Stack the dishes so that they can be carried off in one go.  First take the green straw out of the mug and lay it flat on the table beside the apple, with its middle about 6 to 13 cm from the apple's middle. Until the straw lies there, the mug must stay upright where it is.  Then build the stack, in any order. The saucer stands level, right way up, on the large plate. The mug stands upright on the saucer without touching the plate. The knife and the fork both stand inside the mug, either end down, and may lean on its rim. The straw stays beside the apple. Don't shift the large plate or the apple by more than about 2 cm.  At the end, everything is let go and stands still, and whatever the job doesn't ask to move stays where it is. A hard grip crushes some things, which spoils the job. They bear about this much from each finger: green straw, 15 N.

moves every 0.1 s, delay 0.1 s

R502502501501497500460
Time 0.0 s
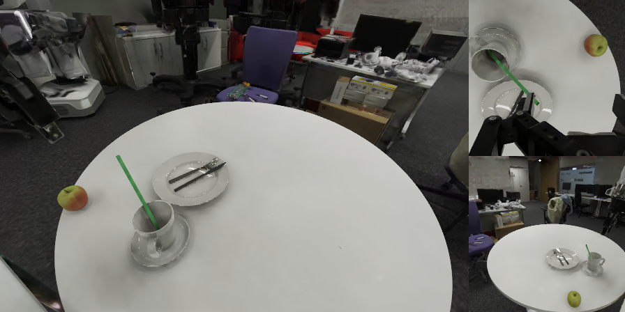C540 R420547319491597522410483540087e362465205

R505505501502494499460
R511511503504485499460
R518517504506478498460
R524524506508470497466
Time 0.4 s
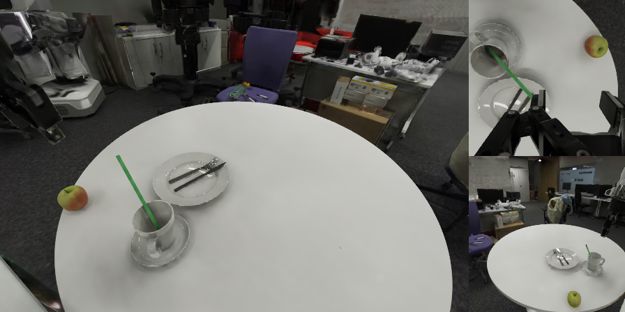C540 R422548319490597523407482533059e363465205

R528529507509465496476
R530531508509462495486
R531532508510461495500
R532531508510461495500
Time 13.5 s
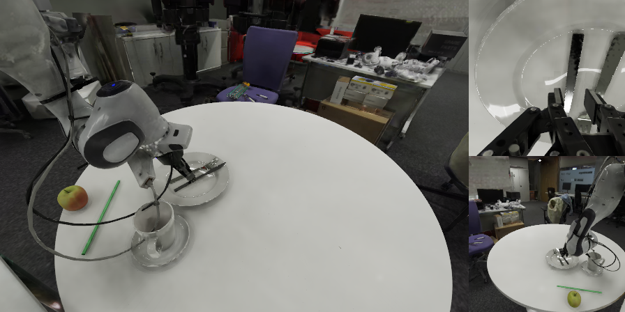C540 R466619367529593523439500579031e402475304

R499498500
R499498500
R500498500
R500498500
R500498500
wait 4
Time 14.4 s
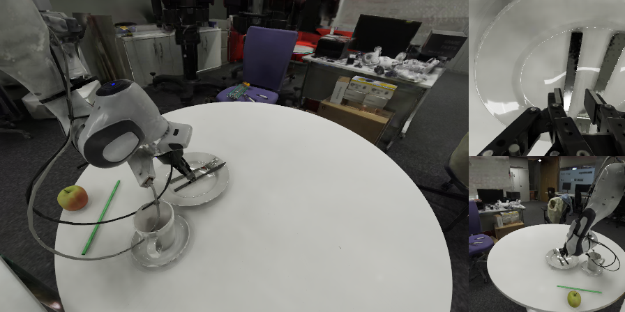C540 R466619367529593523439499579031e402474304

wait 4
R499504500
R500507500
R500511500
R501515501
R502516501
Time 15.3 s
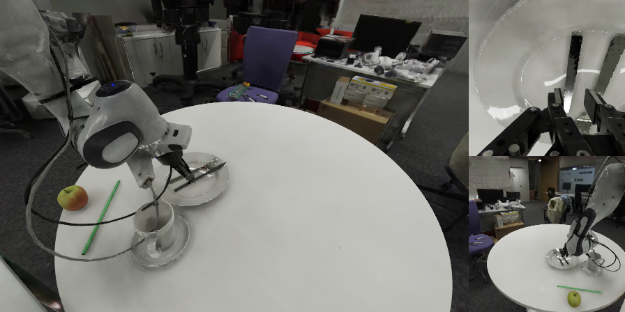C540 R465619367529593523439499579031e402474304

R503516502
R504514503
R505513505
R505512505
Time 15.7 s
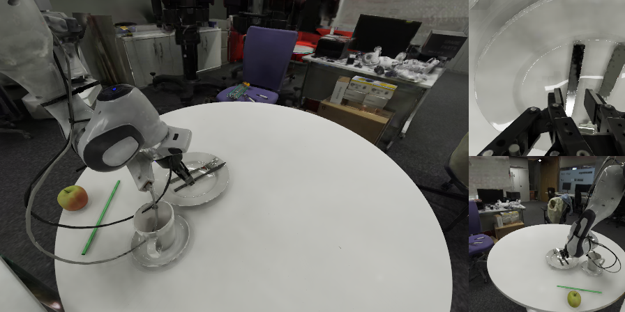C540 R464622366528593522439499579031e403475304

R506512506
R506512506
R506512507
R506511507
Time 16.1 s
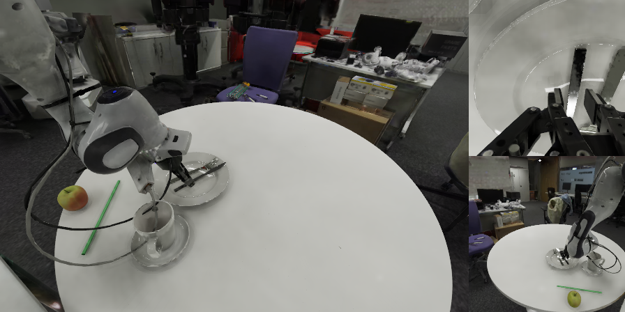C540 R464623365528593522439499580031e404476305

R506510507
R506509507501500498468
R506508507501500498468
R506508507501500498471
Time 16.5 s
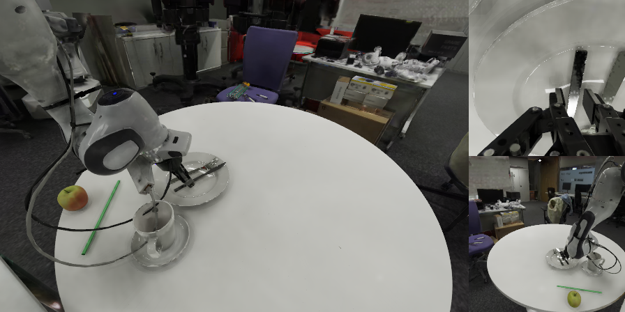C540 R464623365528593522439499579023e404477305

R506508507500500498482
R504507505500500499489
R502507502499500499489
R501507500499500500489
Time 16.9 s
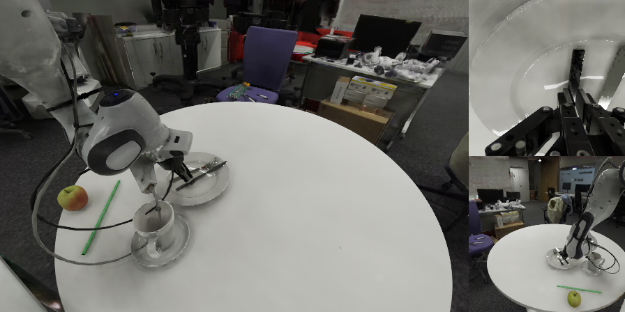C540 R465624367529593524439499579011e404478306

R501507499
R500507499
R500507499
R500507499
R501507499
R500507499
R500502499
R500497499498501502490
R499481497497503505490
R498466495496504508490
R494449489495507514490
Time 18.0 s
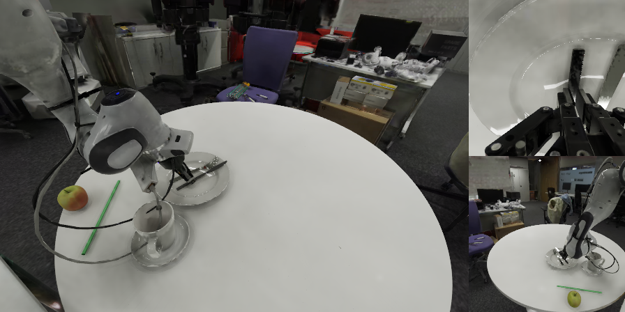C540 R466623368528593523439499579011e404476305

R489435483494509518490
R481428474494511522490
R476427466493512524490
R471430459492513526490
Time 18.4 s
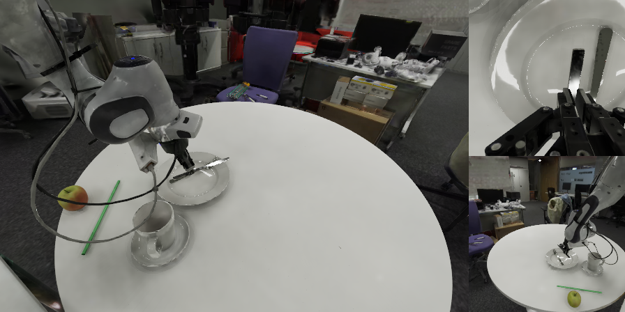C540 R466609365515598516446495584011e402467295

R469433454492514527490
R468436452491515528490
R468437452491515529490
R468437452491516530490
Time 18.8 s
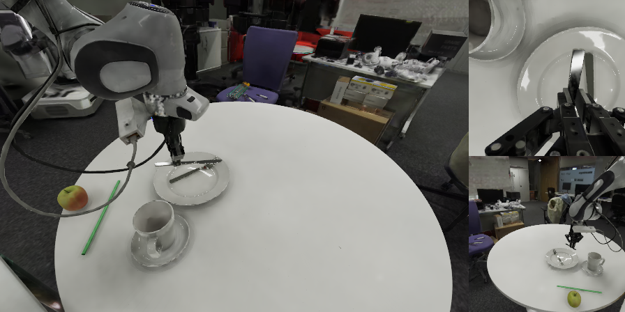C540 R459591353491599507458490590011e399458279

R468437452491516530490
R468441451490517531490
R467444451489517531490
R466451449488518533490
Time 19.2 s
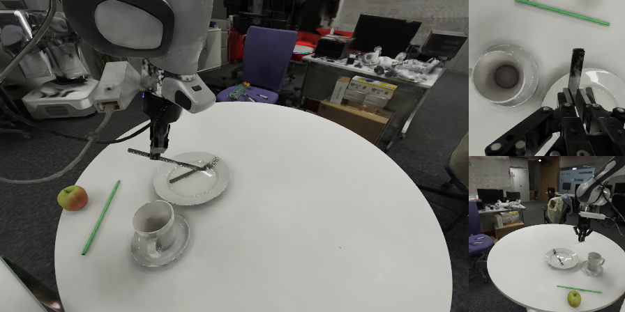C540 R451574340462593502475487596011e399454269

R465457448487518534490
R468467451487517533490
R471475455488516530490
R478484467490513524490
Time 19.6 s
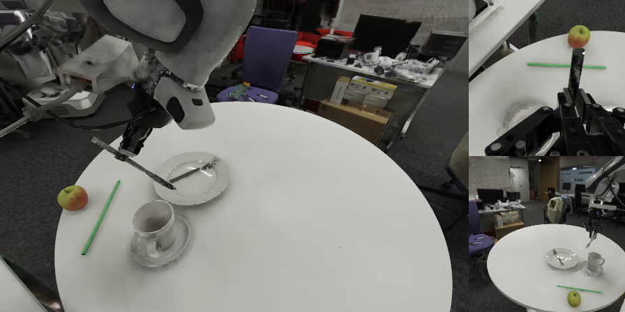C540 R443563325435576502493491599011e400454265

R483490476491510518490
R487493486493506512490
R490494493494504508490
R492493496495503505490
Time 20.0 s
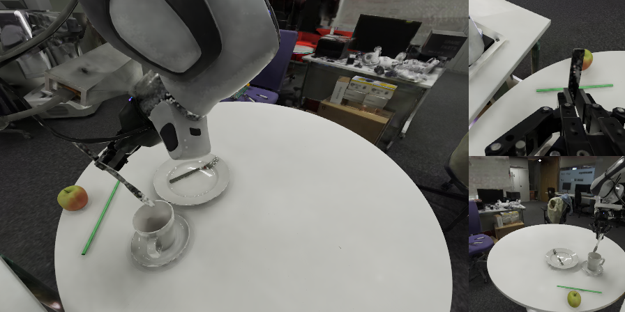C540 R439562318424565505502495600011e403454265

R493492497495502504490
R494491497495502503490
R494491497495502503490
R496493497496502502490
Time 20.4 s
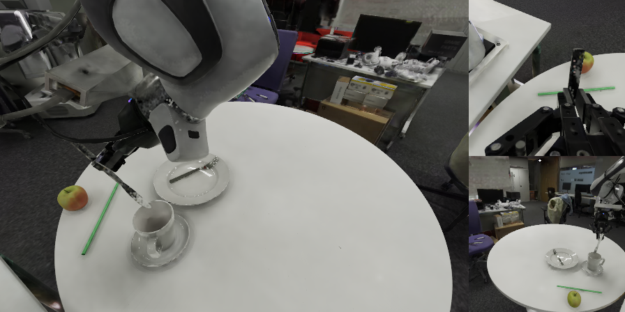C540 R438561318423564504504497600011e403455266

R498495498
R499497499
R499499499
hold
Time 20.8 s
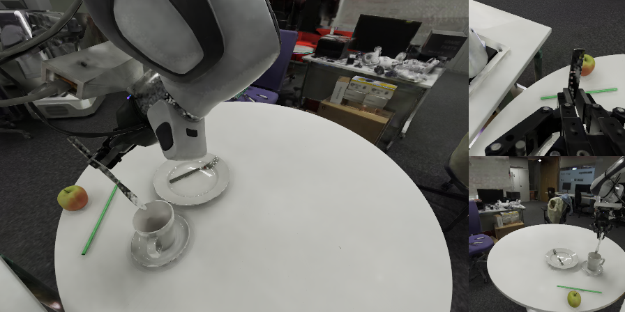C540 R438560318422562504505500600011e403455266

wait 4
R501508499
R503516499
R507535499
R511553499
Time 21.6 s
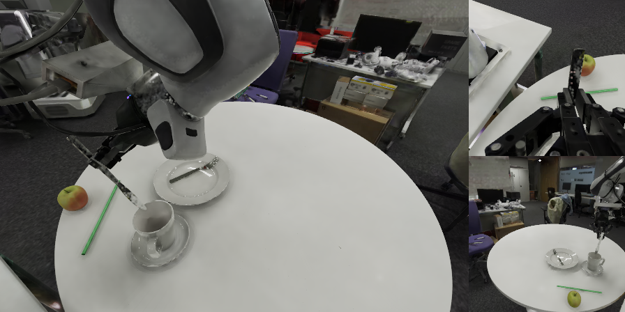C540 R438560318422562504505501600011e404455267

R514568499
R516575500
R516572500
R516565500
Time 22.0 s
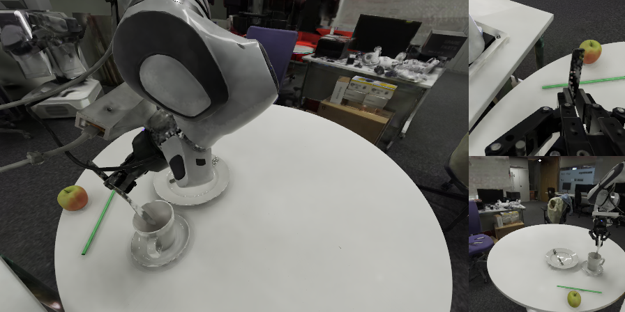C540 R440575317422563503505502600011e408459274

R515550502
R514537504
R511524505503499500490
R509515505503499500490
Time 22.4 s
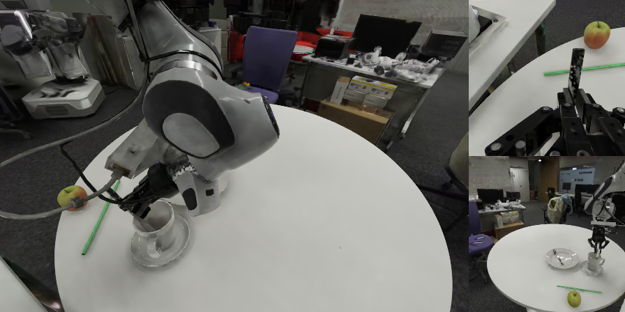C540 R442588316422562502505503600011e414465283

R507510505504500499525
R506508504504500500525
R505508504503500500524
R504508503503500500516
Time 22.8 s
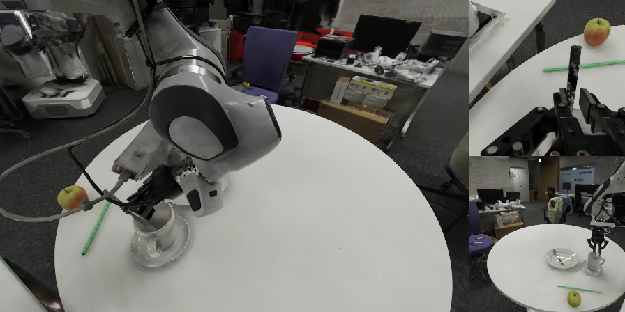C540 R444590317422562502504502600025e415466284

R503508502502500500506
R503508501
R502506501
R501503501
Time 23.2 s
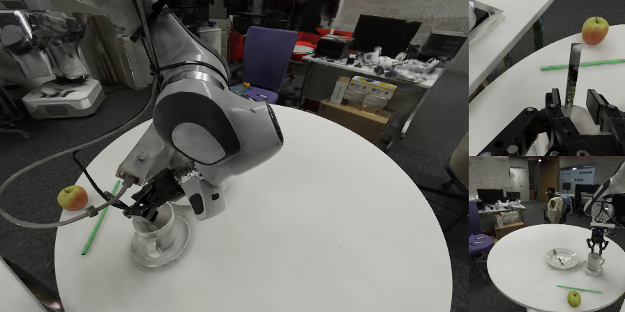C540 R444591317422562503504500600036e416467284

hold
hold
hold
hold
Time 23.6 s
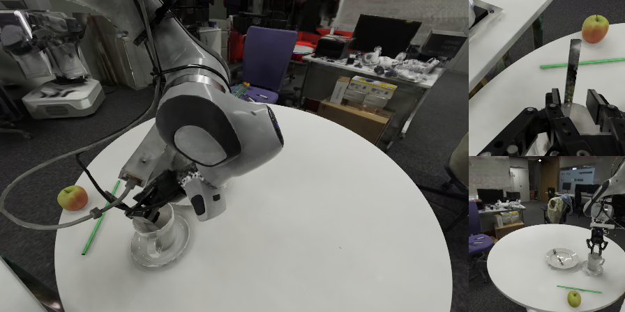C540 R445592317422562503504500600036e417467284

R501493499500500498500
R503488499501500497500
R507476502502498493500
R511466504503496489500
R512467512504492482500
R511473520505489476500
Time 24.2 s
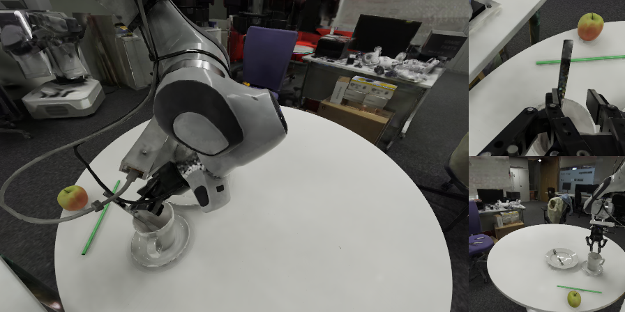C540 R448588320425567504503496600036e415465282

R506491533505487470500
R499507541506486467500
R495520545506485466500
R494526546507485466500
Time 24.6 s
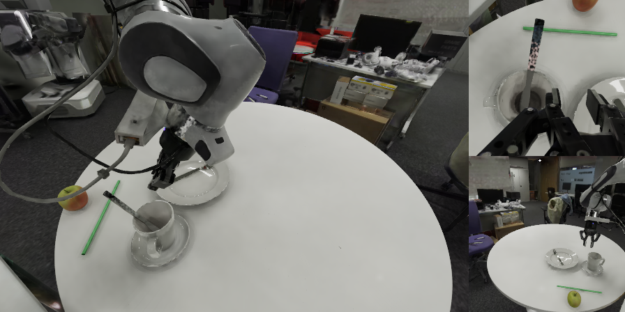C540 R454586332448585503489489599036e406459278

R495528544507485466500
R498528543507485466500
R499527543507485466500
R500526544507485466500
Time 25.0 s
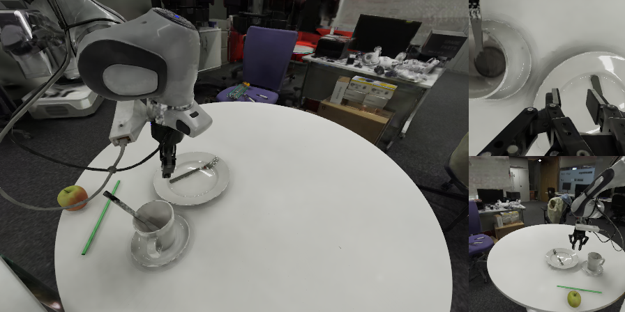C540 R455595349481598506470488595036e400458280

R501529545507485467500
R502533545507485468500
R504538541506487472500
R507543536505489475500
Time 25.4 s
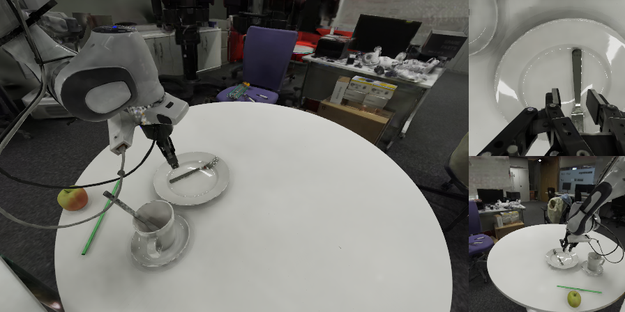C540 R455601365513598515453492588036e396461288

R510544525502492482500
R512543518501495487500
R513534512500497492500
R513524508499498495500
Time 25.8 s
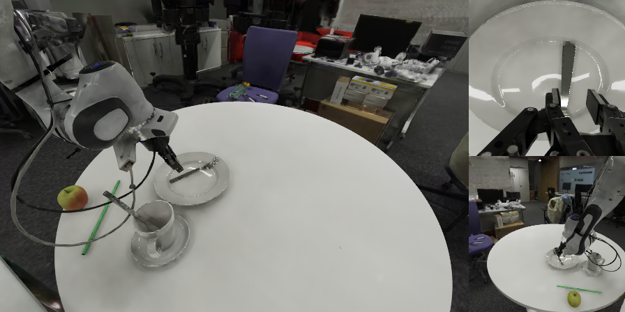C540 R456614372528594521446497584036e393470302

R509513505499498497500
R506505503
R504500502
R503499500
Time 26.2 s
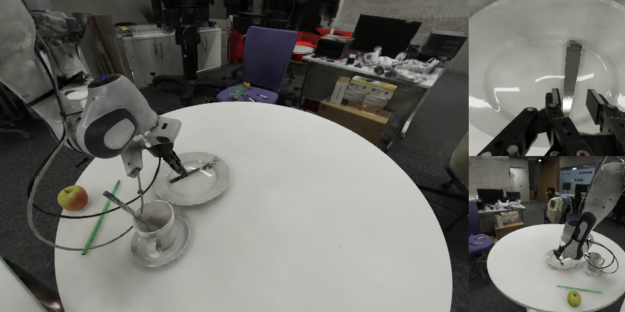C540 R458619374531593521445499584036e394475307

R502499499
R502500499
hold
hold
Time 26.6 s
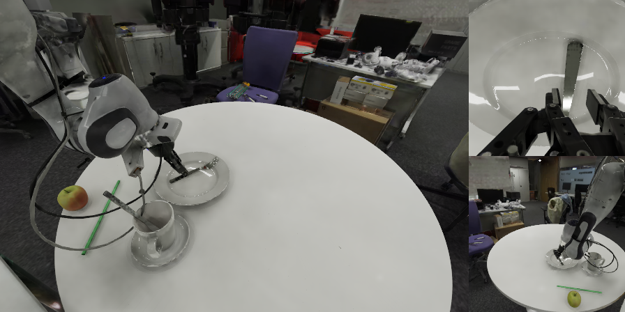C540 R458619374531593521445499583036e394475307

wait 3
R500503500
R500506501
R501511501
R502515502
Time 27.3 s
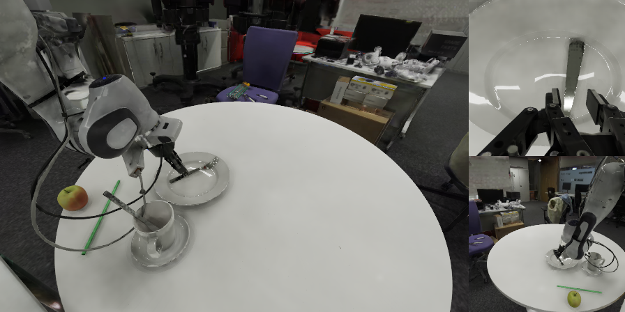C540 R459619374531593521444500583036e394476308

R502515503
R501514504
R499511504
R498509504
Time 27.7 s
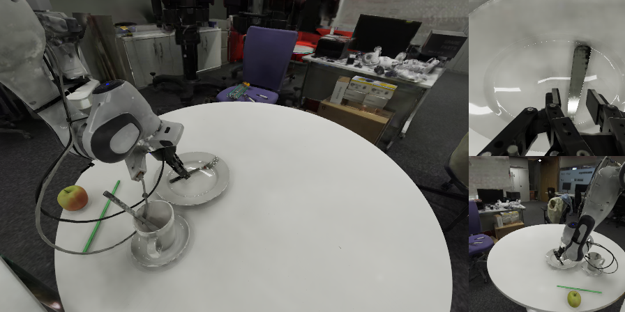C540 R460622374532593520445501583036e395478309

R498507503
R498507503
R498507503
R498507503
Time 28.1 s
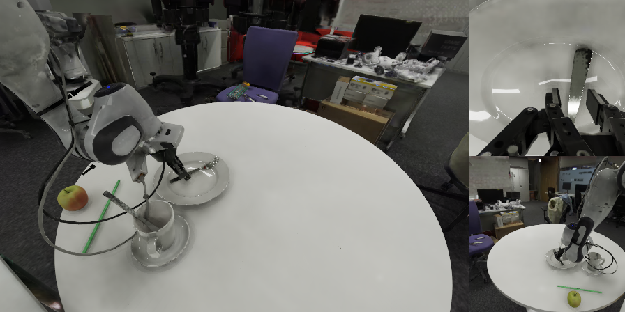C540 R460624374532593520444501583036e395479310

R498506503
R498505503
R498504503501500501464
R498503502501500501464
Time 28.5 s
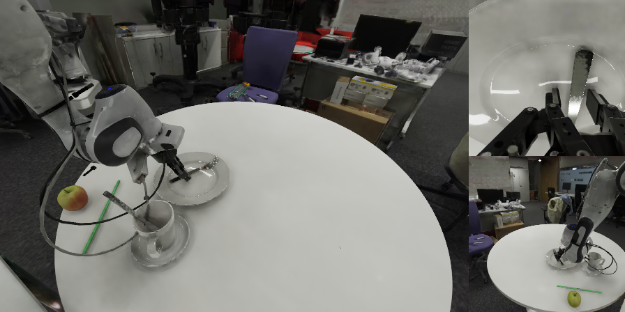C540 R460624374532593521444501583034e395480311

R498503501500500501466
R499504499499500501477
R498504498499500501486
R497504498499500501486
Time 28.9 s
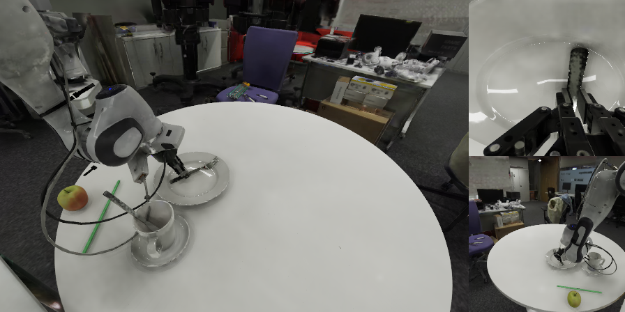C540 R460624375531592522445499583014e396479310

R497504498499500501486
R497504498
R497504498
R497504498
R497504498
R497504498
R497504498
R497498498
R497493498497499502490
R497477496494498504490
R496461493491496506490
R495444484487493509490
R495432475485491512490
R493428461482489514490
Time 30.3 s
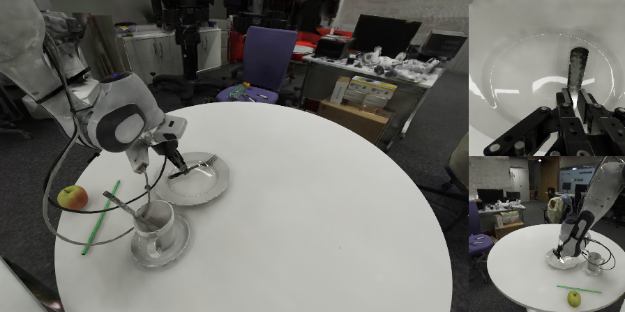C540 R459620375528595517443502582014e396476307

R491429451480488516490
R486433442479487517490
R483437439478486518490
R482440437478485519490
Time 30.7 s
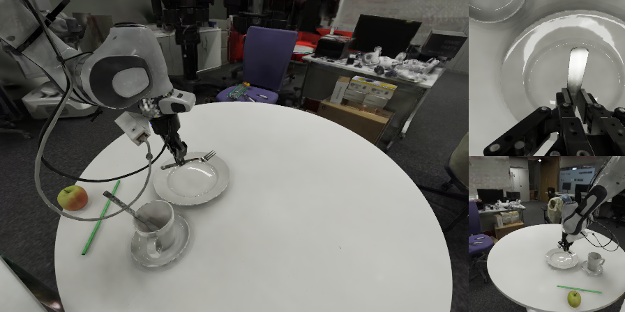C540 R460599362512599497434510574014e397463290

R482442437477485519490
R483442436477485520490
R484442436476485520490
R485444434475484521490
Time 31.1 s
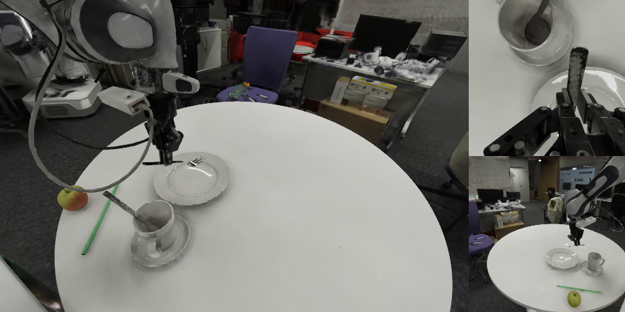C540 R456584344496597475423513562014e397457280

R486447433474484521490
R485454430473483522490
R485461428472482523490
R486472432473483523490
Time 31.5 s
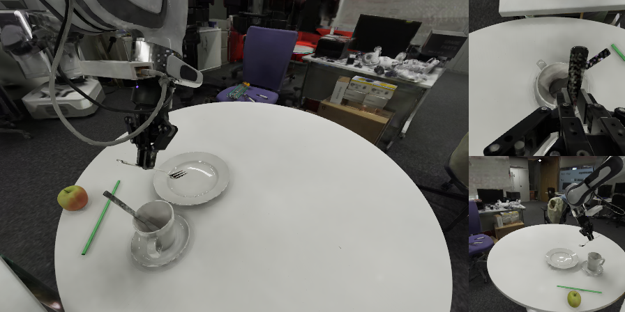C540 R453569323484584448412512547014e397456277

R487480437475485522490
R490488453480488518490
R492492466485491514490
R493494480491494510490
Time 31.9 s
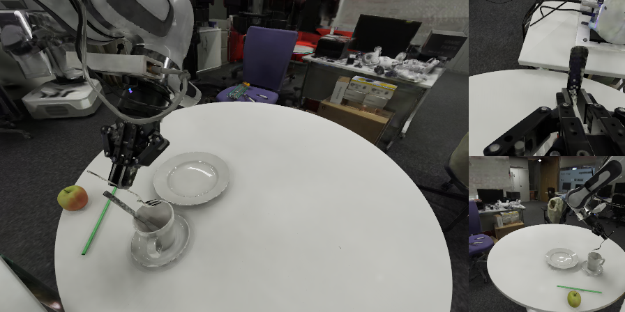C540 R451564305479566428406505532014e398457278

R493494489495497507490
R494493494497498505490
R494493496498499505490
R494493497499499504490
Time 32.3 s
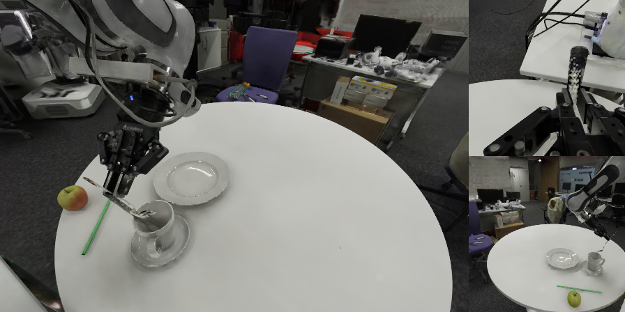C540 R451565302478561424405503530014e399458280

R494493497499499504490
R495494499499499503490
R496495500
R497497501
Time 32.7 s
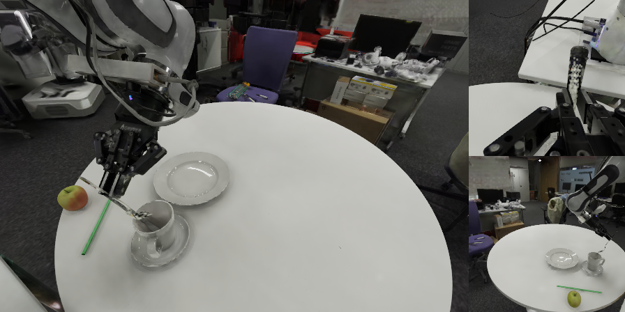C540 R450564301477559423404501529014e399458280

R498498502
R498499501
hold
hold
